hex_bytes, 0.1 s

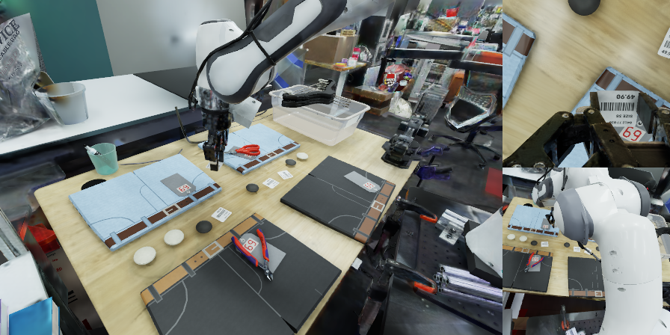R -69 381 577, 1 100 0, -22 0 -97, 42. Camera 481, 4 56 83, 100 -7 0

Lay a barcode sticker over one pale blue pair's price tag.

7897FE7D88018028E6FC9
